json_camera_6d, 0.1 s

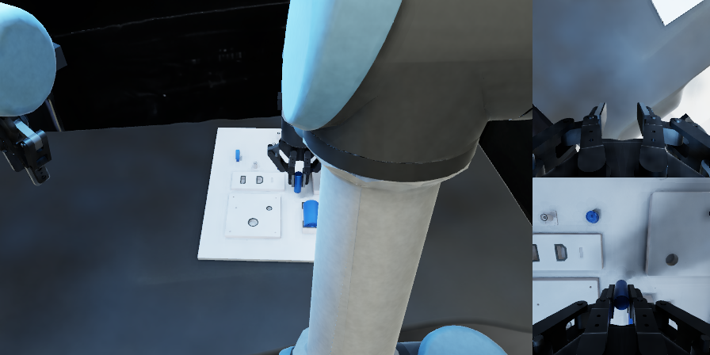R 66 0 894, 0 73 68, 100 1 -2, 15. L -318 -17 578, -3 68 73, 82 43 -37, 36. Camera 723, 0 -68 -73
{"right": {"position": [0.066, 0.000, 0.894], "rotation": [0.025, -0.683, 0.730, 1.000, 0.015, -0.020], "gripper": 0.015}, "left": {"position": [-0.318, -0.017, 0.578], "rotation": [0.565, -0.594, 0.573, 0.825, 0.428, -0.370], "gripper": 0.036}}

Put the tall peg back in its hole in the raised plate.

{"right": {"position": [0.138, -0.025, 0.918], "rotation": [0.031, -0.647, 0.762, 0.999, 0.030, -0.015], "gripper": 0.000}, "left": {"position": [-0.318, -0.017, 0.578], "rotation": [0.565, -0.594, 0.573, 0.825, 0.428, -0.370], "gripper": 0.036}}
